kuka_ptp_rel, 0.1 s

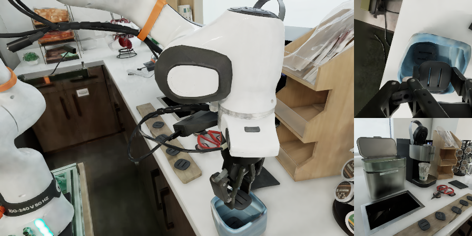R joints -32 2 -3 -131 1 133 39, 422 -300 105, -1 0 -100, 97 25 -1, 44. Camera 206 -551 478, 32 81 -49, 91 -42 -9

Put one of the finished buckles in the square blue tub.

PTP_REL {A1 0.00, A2 0.20, A3 0.00, A4 -0.05, A5 0.02, A6 0.27, A7 -0.01}
GRIP(3.0)
